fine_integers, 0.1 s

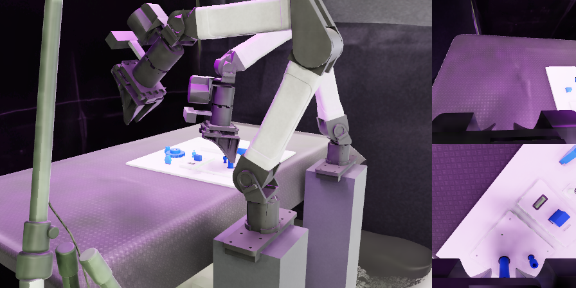R 237 -41 48, 9 7 -99, 65 -76 0, 38. L 311 266 199, 75 -1 -67, 0 -100 1, 28. Camera -328 951 382, 51 -82 -25, -85 -53 0
23662,-4102,4752,-29038,-10792,-1661,3826,31125,26602,19926,28556,53,12789,2783

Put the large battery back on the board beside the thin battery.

23668,-4653,8562,-28860,-10288,-2877,4362,31128,26599,19925,28557,58,12775,2730
